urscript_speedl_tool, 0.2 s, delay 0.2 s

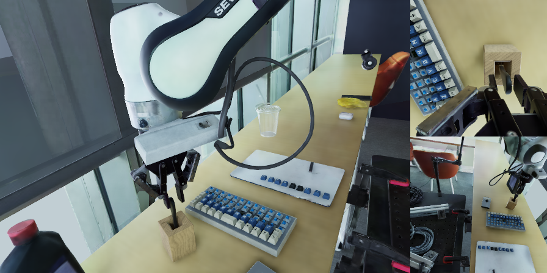R -92 314 407, 3 100 0, -85 2 -52, 28. Camera 450, -4 41 91, 100 9 0

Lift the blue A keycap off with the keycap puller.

speedl(in_tool([0.002, -0.003, 0.029, 0.02, -0.02, 0.00]), a=5)
rq_move(175)
